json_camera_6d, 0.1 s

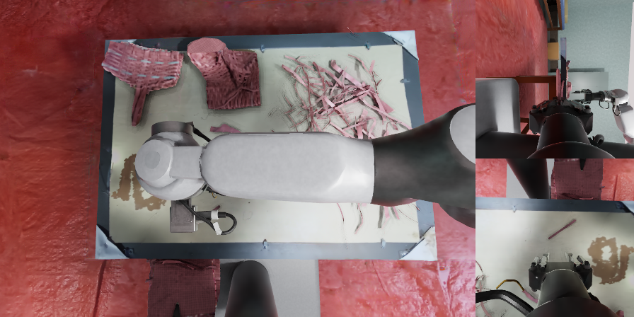R -77 77 654, 5 22 97, -100 6 4, 46. L -157 385 689, 0 -97 24, -4 -24 -97, 4. Camera 698, -5 -12 -99
{"right": {"position": [-0.077, 0.077, 0.654], "rotation": [0.047, 0.974, -0.221, -0.998, 0.057, 0.037], "gripper": 0.046}, "left": {"position": [-0.157, 0.385, 0.689], "rotation": [-0.999, 0.013, 0.040, -0.042, -0.240, -0.970], "gripper": 0.004}}

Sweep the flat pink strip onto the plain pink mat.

{"right": {"position": [-0.083, 0.101, 0.653], "rotation": [0.085, 0.971, -0.225, -0.995, 0.094, 0.031], "gripper": 0.045}, "left": {"position": [-0.157, 0.385, 0.689], "rotation": [-0.999, 0.013, 0.040, -0.042, -0.239, -0.970], "gripper": 0.000}}
